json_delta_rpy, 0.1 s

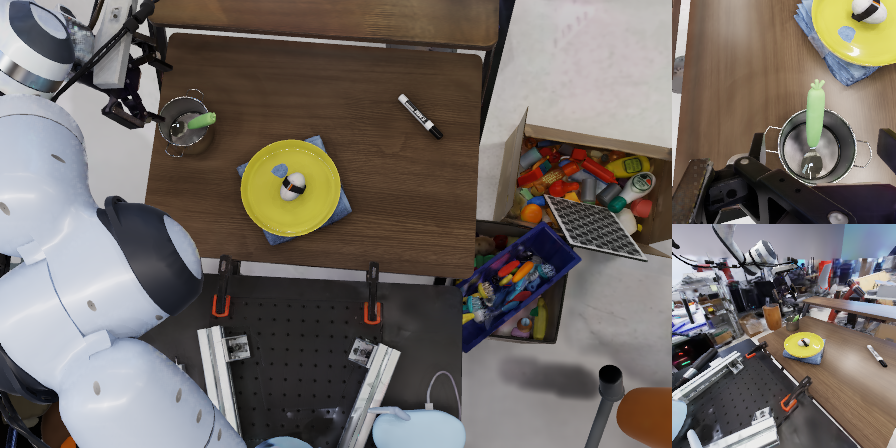R 608 256 165, 2 -57 -82, -100 0 -2, 87. Camera 209 -75 1169, 20 3 -98, 8 -100 -1

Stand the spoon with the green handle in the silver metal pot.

{}
